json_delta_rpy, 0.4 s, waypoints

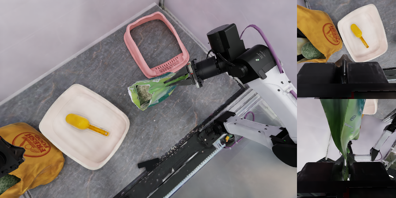R 251 -164 336, 40 77 -50, -91 27 -32, 6. L 362 296 329, 58 -5 -81, -13 -99 -3, 0. Camera 147 -2 801, 21 -16 -96, -62 -78 0

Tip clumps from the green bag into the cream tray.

{"right": {"position": {"x": 45.1, "y": 40.9, "z": 20.0}, "rotation": {"roll": -11.8, "pitch": -19.7, "yaw": 6.5}, "grip": 0.00}, "left": {"position": {"x": -0.2, "y": -0.1, "z": 0.3}, "rotation": {"roll": 0.1, "pitch": 0.1, "yaw": 0.4}}}
